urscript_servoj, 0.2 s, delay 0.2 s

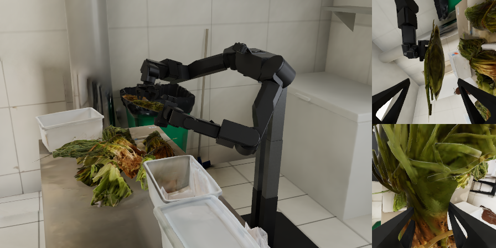R joints -68 32 51 -74 -47 73 68, 541 -162 254, 32 28 -90, 90 21 39, 57. L joints 42 -24 -37 82 -63 1 51, 515 24 283, 18 -98 -1, 37 8 -93, 99. Camera 987 1685 833, -32 -88 -34, -94 34 0
servoj([-1.1893, 0.5645, 0.8972, -1.2955, -0.8280, 1.2713, 1.1922]) # right
rq_move(110) # right
servoj([0.7344, -0.4218, -0.6473, 1.4386, -1.0923, 0.0226, 0.8917]) # left
rq_move(2) # left

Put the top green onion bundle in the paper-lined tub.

rq_move(214) # right
servoj([0.7417, -0.3999, -0.6580, 1.4264, -1.1064, 0.0189, 0.8775]) # left
rq_move(102) # left
